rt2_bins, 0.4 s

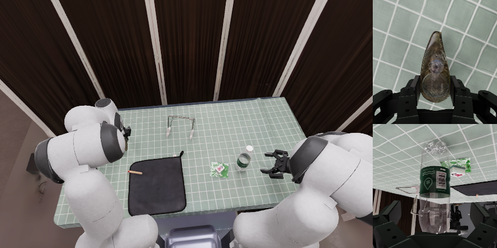R 338 -355 146, 38 78 -50, -90 44 1, 85. L 535 388 69, -1 0 -100, -43 90 0, 35. Camera -85 20 1101, 57 0 -82, -2 -100 -2

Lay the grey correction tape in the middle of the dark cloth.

0 128 128 128 128 128 128 1 99 104 130 128 128 146 255
